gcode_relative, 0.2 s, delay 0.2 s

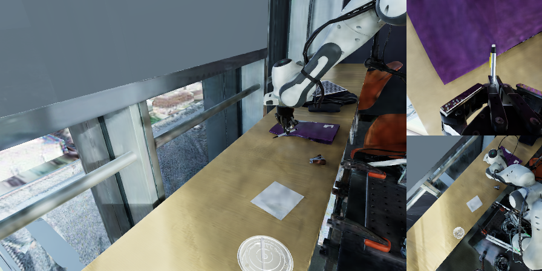R 631 -419 49, -2 -29 -96, -87 48 -13, 8. Camera 331 581 505, 57 -71 -41, -80 -60 -9

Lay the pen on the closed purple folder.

G91 G1 X-16.2 Y-19.0 Z2.8 A-2.0 B-2.5 C-10.3 S0.0
